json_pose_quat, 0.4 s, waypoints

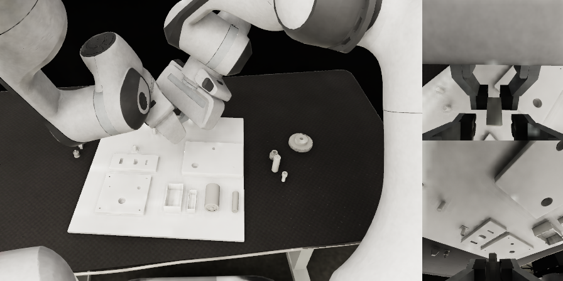R 531 45 112, -39 56 -73, -82 -57 0, 12. L 516 67 114, 22 -32 -92, -82 -57 0, 32. Camera -122 3 726, 69 -5 -73, -7 -100 0
{"right": {"position": [0.531, 0.045, 0.112], "rotation": [0.172, -0.824, 0.431, 0.325], "gripper": 0.012}, "left": {"position": [0.516, 0.067, 0.114], "rotation": [0.092, 0.868, -0.456, 0.174], "gripper": 0.032}}

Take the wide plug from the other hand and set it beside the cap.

{"right": {"position": [0.531, 0.045, 0.113], "gripper": 0.000}, "left": {"position": [0.515, 0.069, 0.119], "rotation": [0.089, 0.869, -0.457, 0.170], "gripper": 0.000}}
